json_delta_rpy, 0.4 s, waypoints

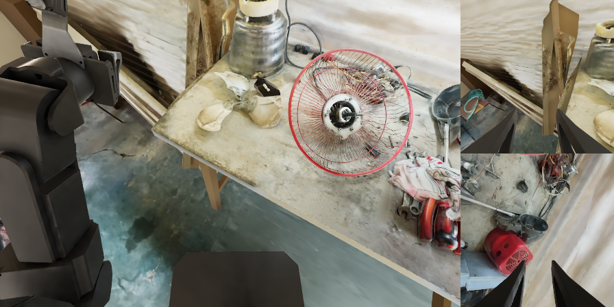R 462 -502 206, 64 -6 -76, 77 8 64, 29. L 532 237 218, 96 -4 -27, -10 -97 -22, 44. Base. Camera 216 26 432, 50 0 -87, -1 -100 0

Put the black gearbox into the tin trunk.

{"right": {"position": {"x": 1.2, "y": 18.5, "z": -9.7}, "rotation": {"roll": 0.6, "pitch": 4.3, "yaw": -1.3}, "grip": 0.50}, "left": {"position": {"x": 0.0, "y": 0.1, "z": 0.0}, "rotation": {"roll": 0.0, "pitch": 0.0, "yaw": 0.1}, "grip": 0.45}, "base": {"forward": 0.1, "left": 0.0, "turn_left": -0.1}}
